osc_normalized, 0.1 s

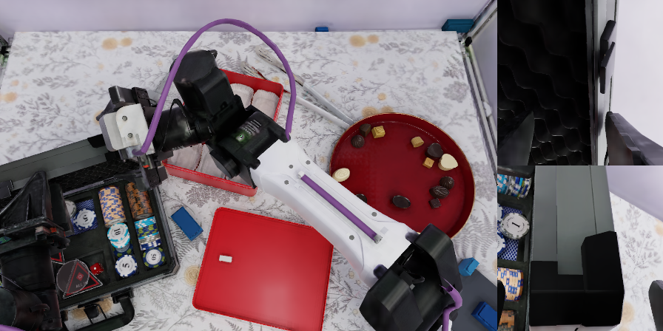R 370 194 237, -17 97 -18, 87 23 43, 88. L 307 284 243, 95 32 -4, 5 -3 100, 42. Camera 146 -1 755, 34 -2 -94, -3 -100 1

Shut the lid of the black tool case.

[0.000, 0.000, 0.000, -0.004, 0.005, 0.000, -1.00, 0.000, 0.000, 0.000, -0.004, -0.003, 0.001, 0.04]
